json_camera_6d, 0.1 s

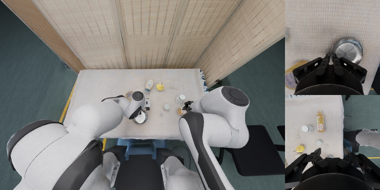R 254 132 560, -1 40 92, -9 91 -40, 85. L -24 131 855, 1 38 92, 4 92 -38, 9. Camera 875, -1 -38 -92
{"right": {"position": [0.254, 0.132, 0.560], "rotation": [0.996, 0.088, -0.024, -0.090, 0.912, -0.401], "gripper": 0.085}, "left": {"position": [-0.024, 0.131, 0.855], "rotation": [0.999, -0.040, 0.008, 0.040, 0.923, -0.383], "gripper": 0.009}}

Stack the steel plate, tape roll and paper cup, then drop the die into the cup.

{"right": {"position": [0.254, 0.132, 0.560], "rotation": [0.996, 0.088, -0.024, -0.090, 0.912, -0.401], "gripper": 0.085}, "left": {"position": [-0.024, 0.132, 0.859], "rotation": [0.999, -0.039, 0.009, 0.040, 0.923, -0.382], "gripper": 0.034}}
